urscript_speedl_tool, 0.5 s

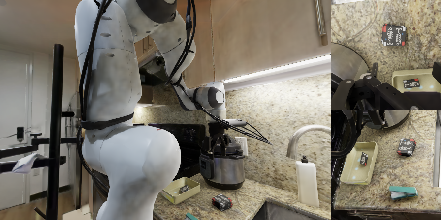R 237 190 627, 0 100 2, -85 1 -53, 78. Camera 404, 0 -6 100, 100 4 0

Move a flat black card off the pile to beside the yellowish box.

speedl(in_tool([0.000, -0.013, 0.066, 0.00, 0.00, 0.00]), a=5)
rq_move(2)
